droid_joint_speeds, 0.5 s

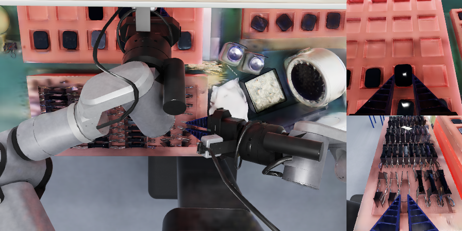R joints -30 -51 62 -126 -59 38 -116, 188 50 129, -1 81 -59, 100 1 0, 14. L joints -47 46 -52 -113 21 81 19, 468 139 154, 64 0 -77, 1 -100 1, 34. Camera 368 92 788, -22 0 -97, 1 -100 0

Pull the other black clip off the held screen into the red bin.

[-0.01, 0.00, 0.01, 0.00, 0.00, 0.00, 0.00, 0.71, 0.00, 0.00, 0.00, 0.00, 0.00, 0.00, 0.00, 0.81]
